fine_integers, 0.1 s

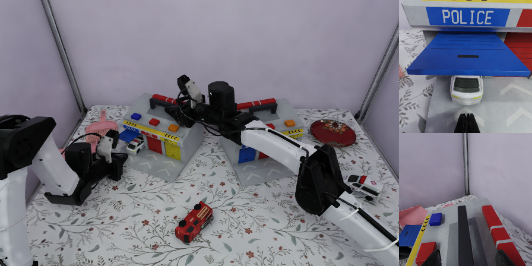R 540 140 175, 51 85 -12, 86 -51 -1, 50. L 451 305 33, 85 -40 -34, -42 -91 1, 0. Camera -173 39 657, 77 2 -64, 2 -100 -1
53956,13951,17521,-17064,-9620,-15069,5043,45125,30545,3322,23229,-5071,16293,0

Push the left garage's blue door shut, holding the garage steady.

54117,13908,17419,-16949,-9564,-15157,4946,45789,30174,2830,23353,-5043,16092,0
